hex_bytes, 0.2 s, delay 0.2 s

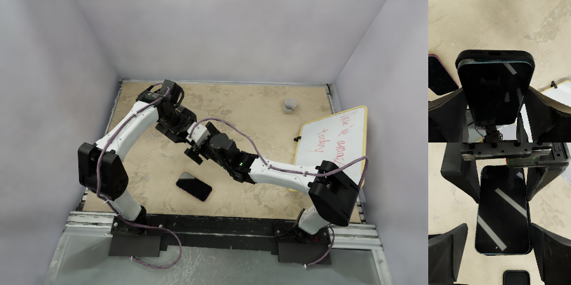R -63 726 414, -66 32 68, 62 -29 73, 83. L -106 742 465, 20 95 26, 58 -32 75, 75. Camera 910, -1 87 49, 100 1 0

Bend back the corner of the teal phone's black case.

7FA8047FF8008008001087F98097F97F48048039C8
